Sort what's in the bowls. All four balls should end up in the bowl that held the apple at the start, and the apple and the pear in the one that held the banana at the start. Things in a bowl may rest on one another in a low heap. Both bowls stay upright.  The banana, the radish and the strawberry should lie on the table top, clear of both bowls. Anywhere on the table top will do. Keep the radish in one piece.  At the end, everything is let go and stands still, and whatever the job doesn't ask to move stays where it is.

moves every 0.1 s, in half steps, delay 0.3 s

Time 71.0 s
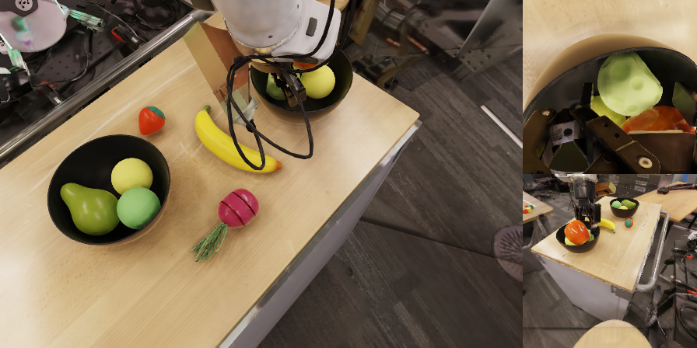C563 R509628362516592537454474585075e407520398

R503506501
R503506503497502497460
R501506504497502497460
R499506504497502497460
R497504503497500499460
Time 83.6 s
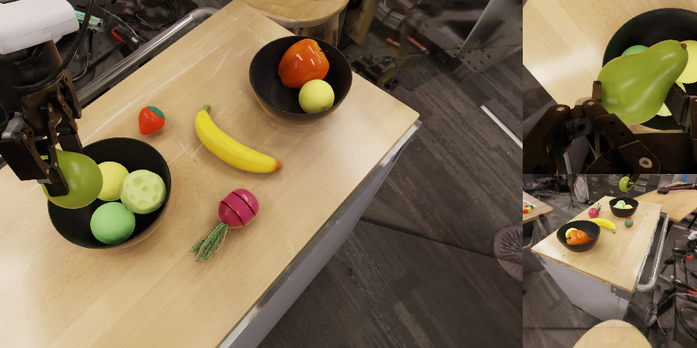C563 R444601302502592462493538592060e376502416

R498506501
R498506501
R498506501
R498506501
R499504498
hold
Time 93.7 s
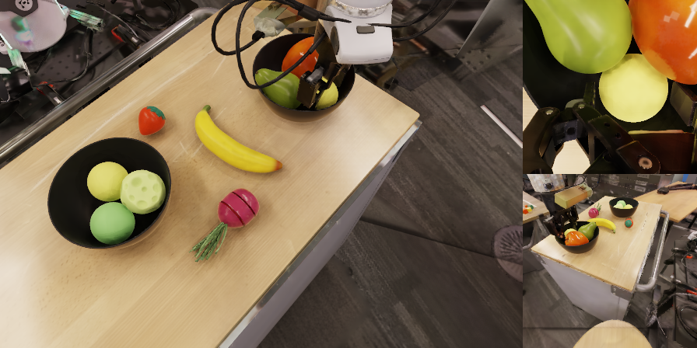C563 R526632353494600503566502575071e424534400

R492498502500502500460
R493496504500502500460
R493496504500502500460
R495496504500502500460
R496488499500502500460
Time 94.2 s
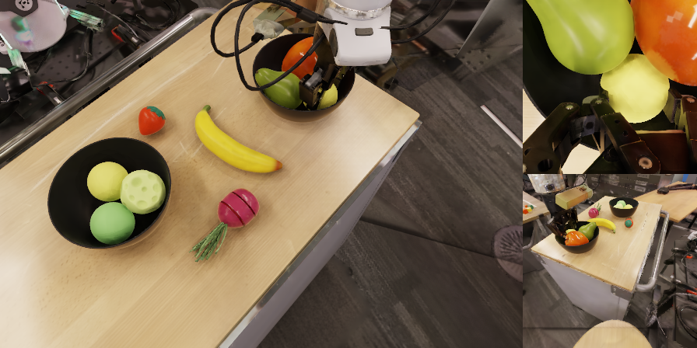C563 R526633353494600503566502575049e424534400

R496480495
R497460490
R497442490
R496416493
R497394497
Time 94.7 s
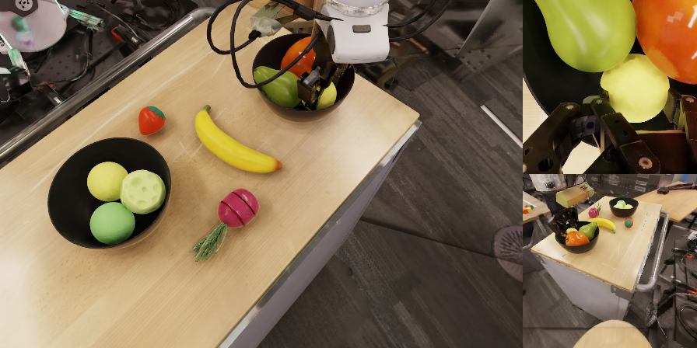C563 R525631353495600502566502575049e423532401

R494388494
R491394490
R487422487
R487448485
R492476488
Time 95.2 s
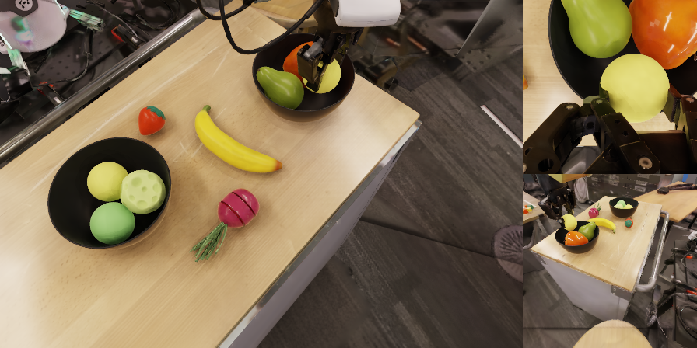C563 R524614352495600501567502574049e420528402

R495492491503496503490
R499498492503496503490
R500500494503496503490
R501500496503496503490
R501500496503496503490
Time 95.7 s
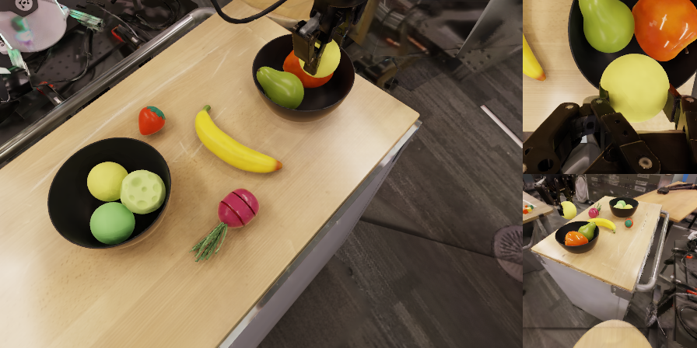C563 R522607351495600501568502574049e418526403

R504498494
R506500494
R509502495
R510504497
R506504500
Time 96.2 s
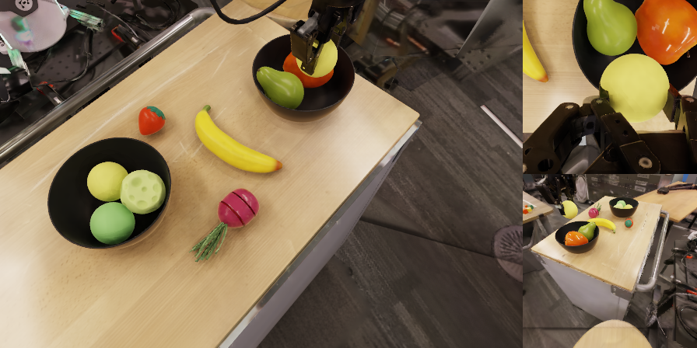C563 R521607350494600502566503575049e418526403

R504502501
hold
hold
R496498501
R496498501
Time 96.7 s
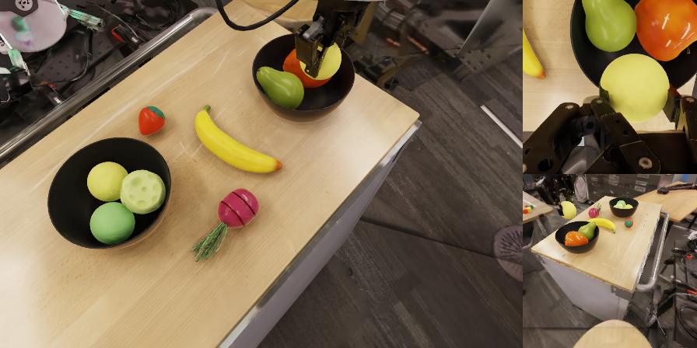C563 R523608350494600503566502575049e419527402

R496498501
R496498501
R496498501
R496498501
R496498501
R496498501
R496498501
R496498501
R496498501
R486500494500498500490
R475500489500494500490
R443502472499486498490
R418502459500478494490
R384502441499468490490
R361502433498462488490
R346502432500460485490
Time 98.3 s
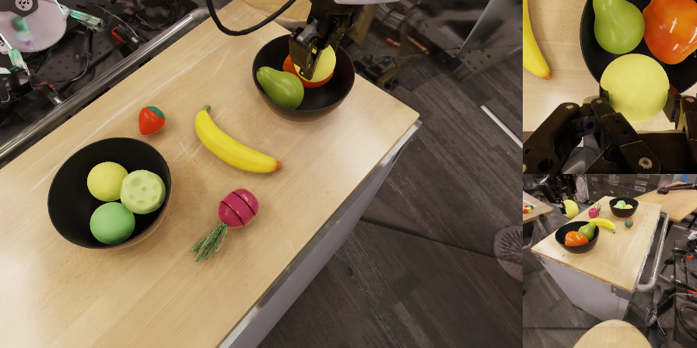C563 R519607347494600503564502577049e417525401

R341502438501458485490
R342504439503458482490
R344504439501456483490
R348504438501456483490
R351502435501456483490
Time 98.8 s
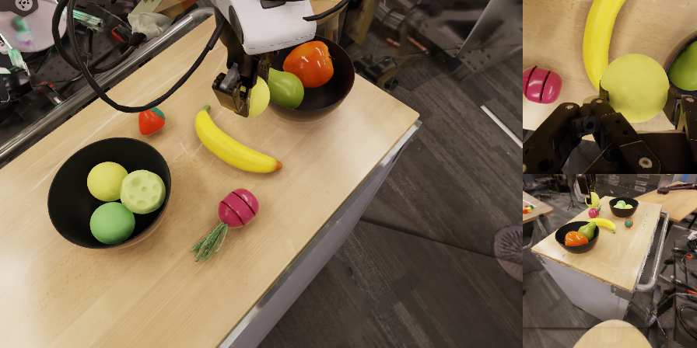C563 R493607332498600503544499590049e402515402

R357502433503456482490
R360500430503456482490
R365506428502456480490
R369510426502454480490
R389526437501460485490
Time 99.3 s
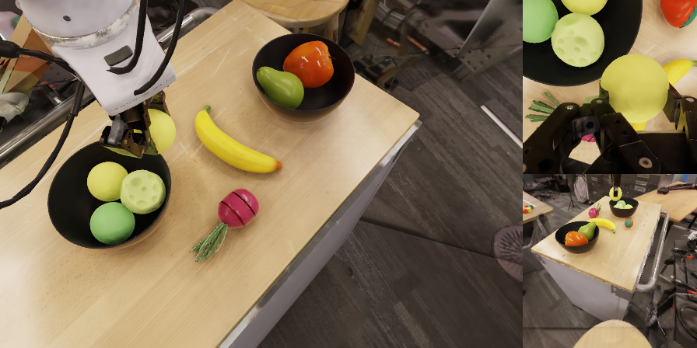C563 R463608319503600507518493598049e389508403

R409540447502466487490
R447554467501478491490
R478566478499486492490
R503566484496494495490
R516560484494496496490
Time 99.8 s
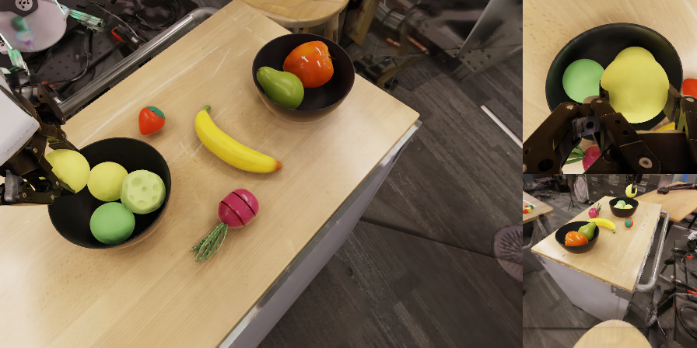C563 R437612307508599512493489599049e382508401

R518548486494498496490
R520538485494498494490
R518526484494498494490
R513516483496500493490
R511510482496500495516
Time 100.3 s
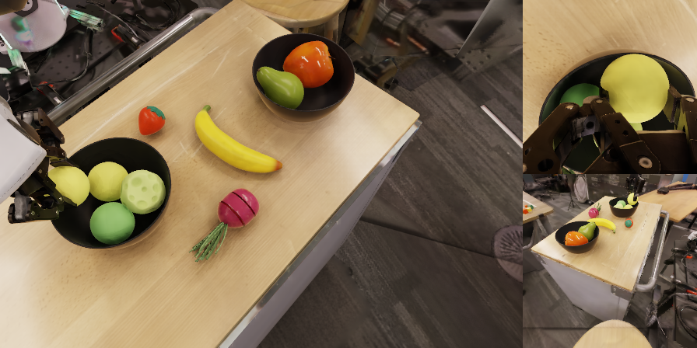C563 R435622307508599513489487599049e383509398

R513508481494500496516
R511506482494500496516
R511506482494500496510
R510506484
R507506489
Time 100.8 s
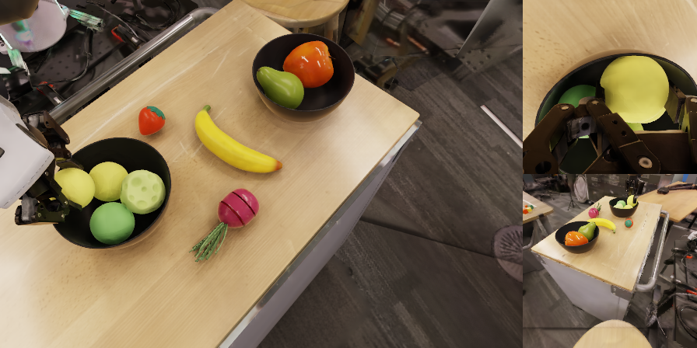C563 R435624307509599513489488599063e384509398

R504504492
R503500495
hold
hold
hold
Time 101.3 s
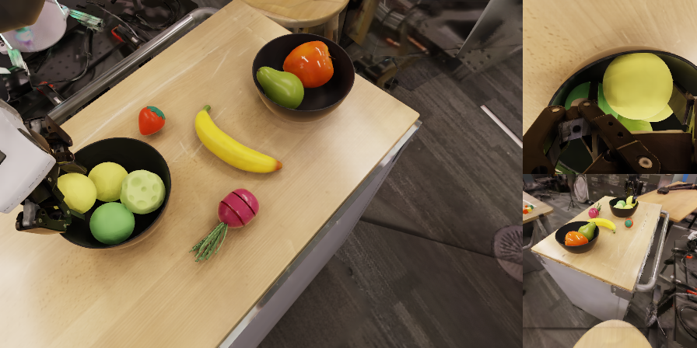C563 R436625306510599511488490599065e384510397

hold
hold
hold
R497486499
R497474499
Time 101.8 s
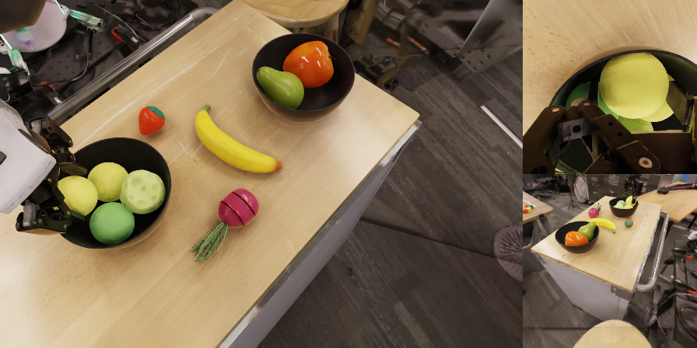C563 R436625305510599511488490599065e384510397

R494442500
R489414504
R476380523503500501523
R465356541503500501523
R454362565503500503520
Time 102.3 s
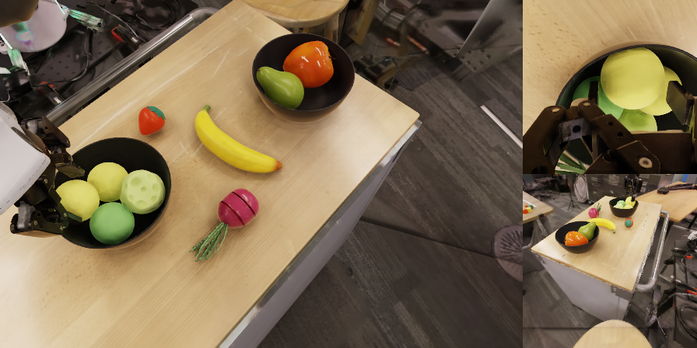C563 R437621304511599510488491599065e384509398

R445376583501500504511
R445414578
R449450571500502506500
R458482553501502508500
R466502538501502510500
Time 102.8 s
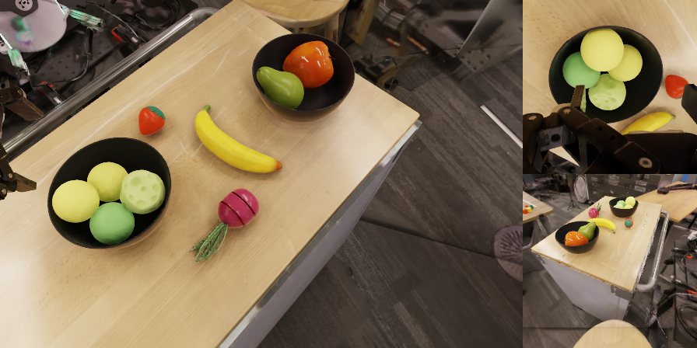C563 R434598309514598511487491599088e378504407

R473508526501502510500
R477510520501502510500
R478506517501502508500
R480504515501502508500
R483500514500504506500
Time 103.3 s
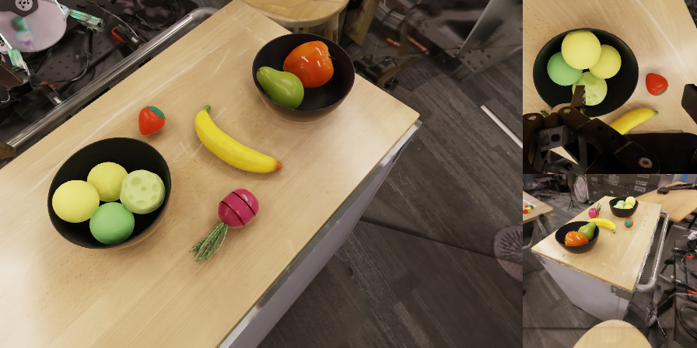C563 R430593315514598511487491599088e374502415

R489498512
R495496510
R498498507
hold
hold
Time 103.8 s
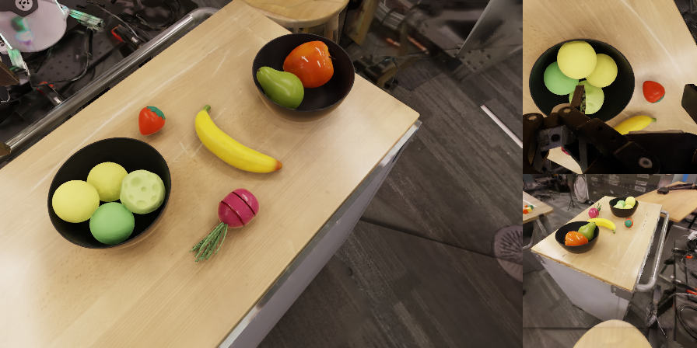C563 R428593316511599511488490599088e373502416

R501502496
R501502496
R501502496
R501502496
R501500496
R501500496
R501500496
R503500495
R503500495
R503500495
R503500495
R503500495
R503500495
R503500495
R503500495
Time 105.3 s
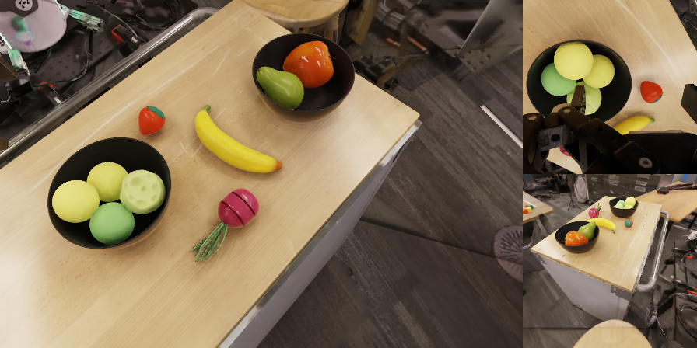C563 R427593317511599511489490599088e372501417

hold
hold
hold
hold
hold
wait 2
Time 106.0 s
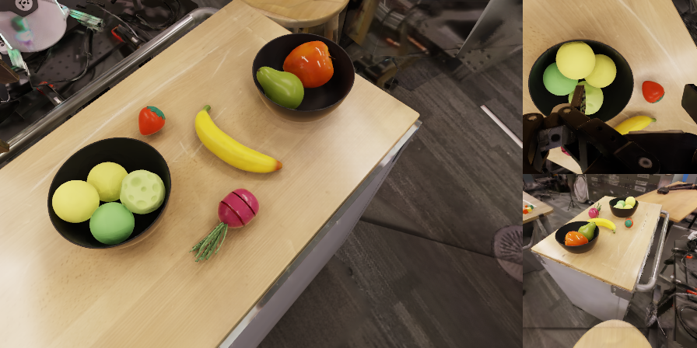C563 R428593317511599511489490599088e373502416

hold
hold
hold
hold
hold
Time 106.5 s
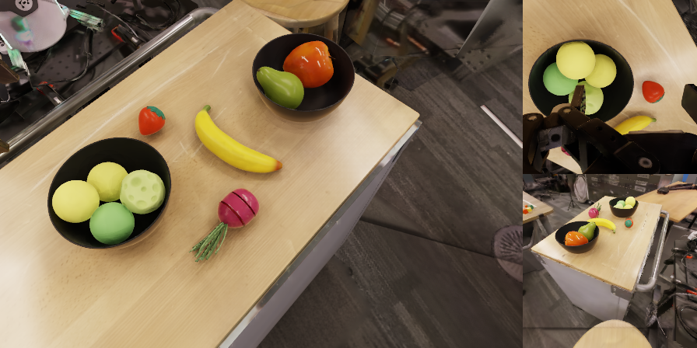C563 R428593317511599511489490599088e373502416

done
